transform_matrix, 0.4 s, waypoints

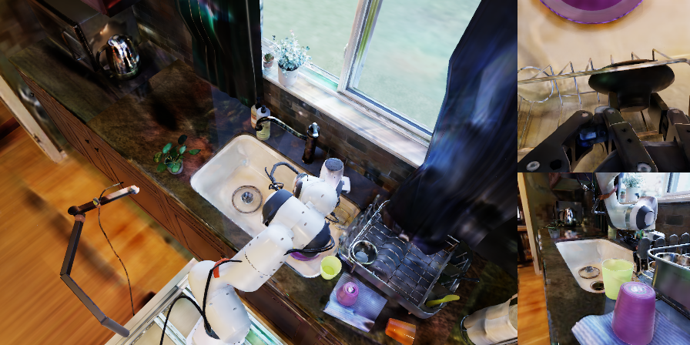R 671 39 -82, 4 -2 -100, 12 99 -1, 34. Camera -128 -277 1429, 40 36 -84, 67 -74 0
matrix: -0.992 0.118 0.044 0.671 0.118 0.993 -0.017 0.039 -0.046 -0.012 -0.999 -0.082; gripper: 0.034

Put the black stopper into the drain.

matrix: -0.994 0.113 -0.015 0.676 0.113 0.994 0.003 0.041 0.015 0.001 -1.000 -0.082; gripper: 0.000
